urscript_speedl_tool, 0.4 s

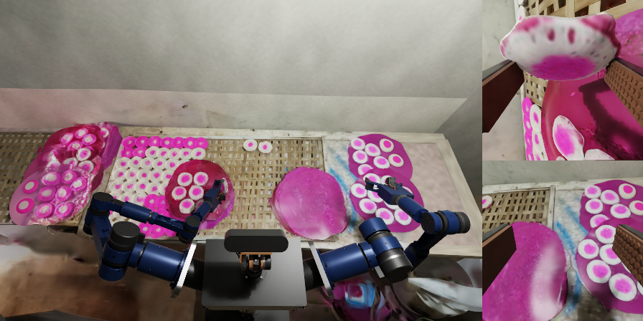R 540 998 503, -2 65 76, 100 7 -3, 75. L -96 1265 601, 31 57 76, -1 80 -60, 67. Camera 1352, 0 86 51, 100 0 0

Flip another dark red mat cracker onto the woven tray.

speedl(in_tool([0.000, 0.000, 0.000, 0.00, 0.00, 0.00]), a=5) # right
rq_move(1) # right
speedl(in_tool([0.143, -0.099, 0.149, 0.19, 0.29, -1.81]), a=5) # left
rq_move(104) # left
